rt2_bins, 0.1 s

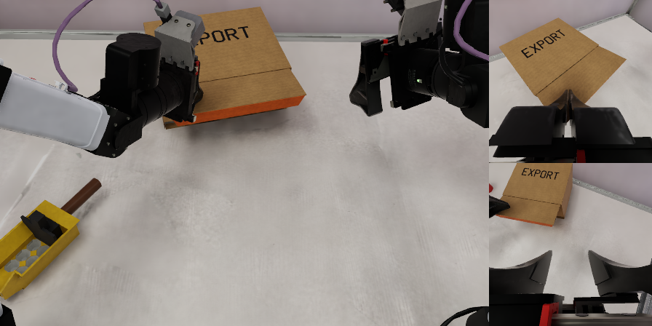R 385 -202 180, 78 43 -46, 48 -88 0, 79. L 435 72 122, 84 -44 -30, -46 -89 0, 0. Camera -246 -5 699, 67 0 -74, 1 -100 1

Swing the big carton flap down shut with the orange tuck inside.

0 128 128 128 128 128 128 7 127 126 127 130 127 125 255
